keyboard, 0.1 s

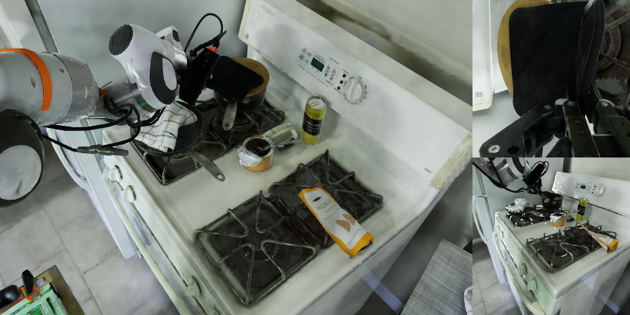R -74 685 846, 47 73 50, -50 69 -53, 10. Camera 863, 0 77 64, 100 0 0

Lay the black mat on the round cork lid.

> x6
